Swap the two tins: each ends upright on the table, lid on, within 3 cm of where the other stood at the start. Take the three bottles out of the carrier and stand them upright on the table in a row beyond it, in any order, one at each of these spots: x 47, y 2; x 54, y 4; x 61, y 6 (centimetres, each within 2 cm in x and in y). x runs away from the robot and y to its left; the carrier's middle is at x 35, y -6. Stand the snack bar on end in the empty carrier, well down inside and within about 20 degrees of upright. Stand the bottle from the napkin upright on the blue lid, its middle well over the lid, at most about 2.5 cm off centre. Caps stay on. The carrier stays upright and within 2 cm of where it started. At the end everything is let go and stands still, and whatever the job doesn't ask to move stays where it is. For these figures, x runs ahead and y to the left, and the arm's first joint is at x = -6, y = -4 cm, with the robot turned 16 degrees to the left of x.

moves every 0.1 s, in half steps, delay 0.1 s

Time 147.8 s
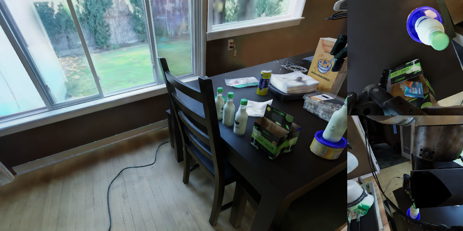C533 R626559370500600500499500400089e593453262

R491508512
R494506509
R498502506
hold
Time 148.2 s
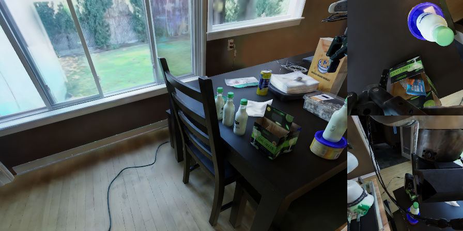C533 R625560371500600499498499400089e594452263

hold
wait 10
R503500497
R503502497
R503502497
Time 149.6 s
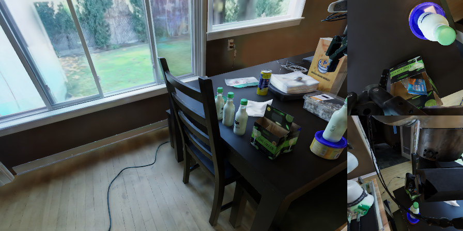C533 R625559372500600499498499400089e594452263

R503504497
R501504496
R501502496
hold
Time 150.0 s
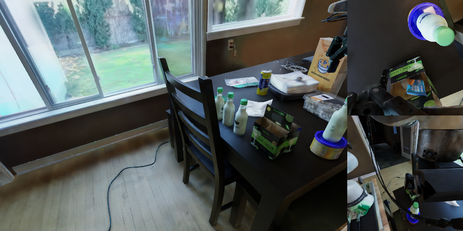C533 R625560371500600499498499400089e594452263

done
